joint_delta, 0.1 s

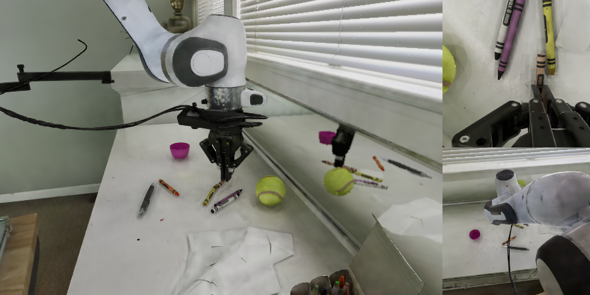R joints 2 18 4 -124 -4 144 -27, 564 69 26, 2 0 -100, -61 79 -1, 8. Camera 286 -483 344, 40 84 -37, 90 -43 0

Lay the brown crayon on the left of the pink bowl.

R497447505509513430491492
